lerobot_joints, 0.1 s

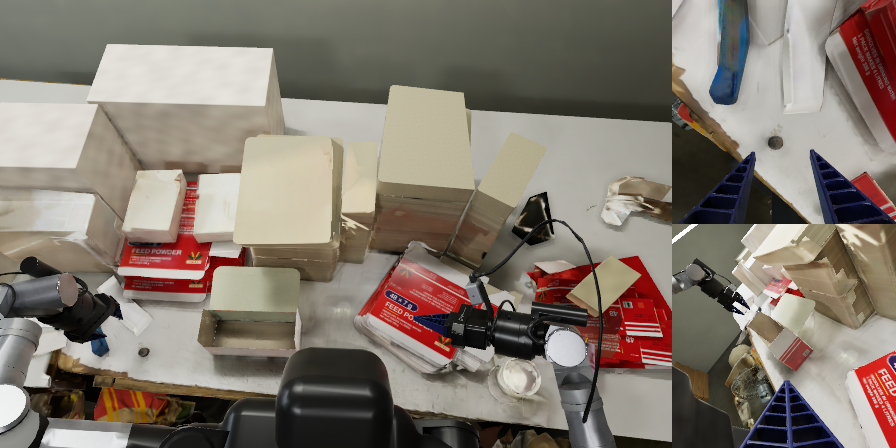R joints 13 -67 -32 -121 -138 71 -110, 280 -196 279, 28 91 -30, 65 -41 -65, 0. L joints 77 107 63 -87 116 67 48, 279 538 120, 8 -3 -100, 80 -59 8, 52. Camera 9 -31 1242, 45 2 -89, 3 -100 0
{"right_j1.pos": 12.9, "right_j2.pos": -67.4, "right_j3.pos": -32.0, "right_j4.pos": -120.9, "right_j5.pos": -138.4, "right_j6.pos": 71.0, "right_j7.pos": -110.2, "right_grip.pos": 0, "left_j1.pos": 77.3, "left_j2.pos": 106.8, "left_j3.pos": 62.8, "left_j4.pos": -87.0, "left_j5.pos": 116.2, "left_j6.pos": 66.9, "left_j7.pos": 48.4, "left_grip.pos": 50}

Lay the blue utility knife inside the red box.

{"right_j1.pos": 12.9, "right_j2.pos": -67.4, "right_j3.pos": -32.0, "right_j4.pos": -120.9, "right_j5.pos": -138.4, "right_j6.pos": 71.0, "right_j7.pos": -110.2, "right_grip.pos": 0, "left_j1.pos": 79.8, "left_j2.pos": 98.9, "left_j3.pos": 60.1, "left_j4.pos": -95.6, "left_j5.pos": 105.0, "left_j6.pos": 55.7, "left_j7.pos": 54.6, "left_grip.pos": 51}
